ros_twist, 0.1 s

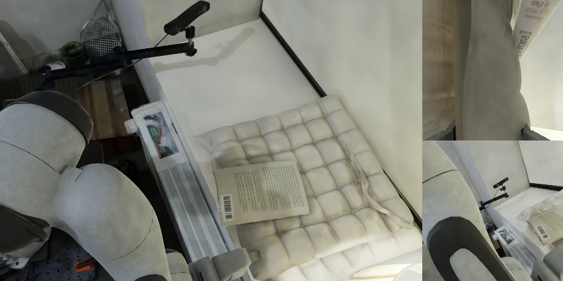R 572 -219 100, 99 14 2, -2 -6 100, 32. Camera 419 -383 938, 12 51 -85, 97 -23 0

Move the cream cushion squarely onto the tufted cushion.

twist: {linear: {x: 0.017, y: -0.020, z: -0.020}, angular: {x: -0.06, y: 0.06, z: 0.00}}
gripper: {position: 0.000}
